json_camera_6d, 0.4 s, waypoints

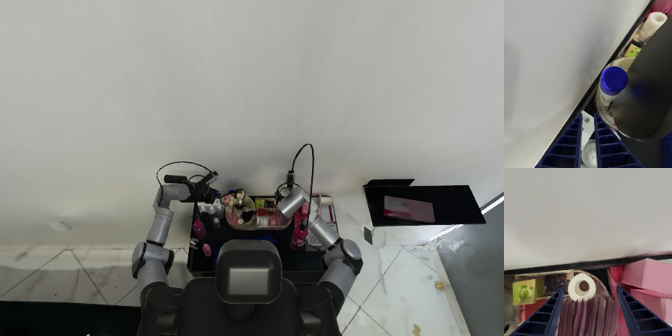R 171 131 1400, 3 -5 100, 100 6 -2, 64. L -161 120 1407, 60 5 80, 58 66 -47, 16. Camera 1412, 1 -56 -83
{"right": {"position": [0.171, 0.131, 1.400], "rotation": [0.059, -0.997, -0.056, 0.998, 0.061, -0.024], "gripper": 0.064}, "left": {"position": [-0.161, 0.120, 1.407], "rotation": [0.551, -0.749, -0.367, 0.582, 0.661, -0.474], "gripper": 0.016}}

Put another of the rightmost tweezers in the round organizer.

{"right": {"position": [0.158, 0.138, 1.423], "rotation": [0.071, -0.997, -0.040, 0.997, 0.072, -0.033], "gripper": 0.063}, "left": {"position": [-0.157, 0.126, 1.424], "rotation": [0.546, -0.754, -0.365, 0.584, 0.655, -0.479], "gripper": 0.015}}
